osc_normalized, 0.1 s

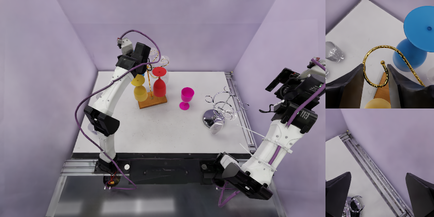R 251 -500 419, 77 -58 -26, -60 -80 -1, 85. L 473 210 334, 72 58 -39, 63 -78 -1, 35. Camera -110 11 858, 51 0 -86, 0 -100 0

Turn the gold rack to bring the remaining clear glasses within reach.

[0.000, 0.000, 0.000, 0.000, 0.000, 0.000, -0.88, 0.011, -0.003, -0.004, 0.001, 0.007, -0.023, 0.49]
